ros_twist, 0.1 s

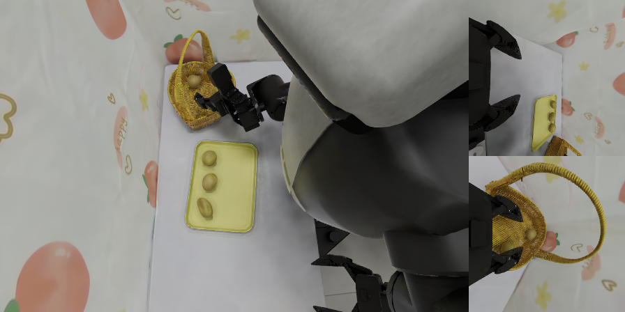R 252 -360 107, 42 -74 -52, -84 -54 8, 68. L 27 263 115, 80 -12 -58, -14 -99 1, 92. Camera 207 134 808, -3 -32 -95, -99 10 0

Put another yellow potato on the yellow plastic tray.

right_twist: {linear: {x: 0.056, y: -0.068, z: -0.119}, angular: {x: 0.08, y: 0.13, z: -0.47}}
right_gripper: {position: 0.070}
left_twist: {linear: {x: 0.000, y: 0.000, z: 0.000}, angular: {x: 0.00, y: 0.00, z: 0.00}}
left_gripper: {position: 0.092}
